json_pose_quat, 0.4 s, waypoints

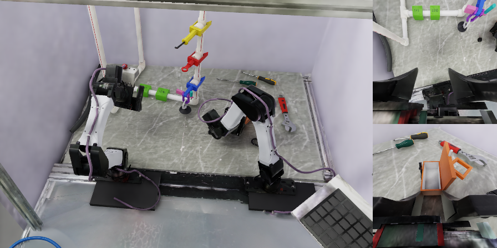R 334 -189 23, 78 -59 -21, -60 -80 0, 50. L 202 276 228, 68 -17 -71, -24 -97 1, 87. Camera -740 -45 1165, 67 7 -74, 9 -100 -1
{"right": {"position": [0.334, -0.189, 0.023], "rotation": [0.201, 0.738, -0.246, 0.595], "gripper": 0.050}, "left": {"position": [0.202, 0.276, 0.228], "rotation": [0.048, 0.918, -0.110, 0.378], "gripper": 0.087}}

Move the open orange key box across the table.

{"right": {"position": [0.333, -0.190, 0.015], "rotation": [0.191, 0.753, -0.243, 0.581], "gripper": 0.007}, "left": {"rotation": [0.048, 0.918, -0.109, 0.379]}}
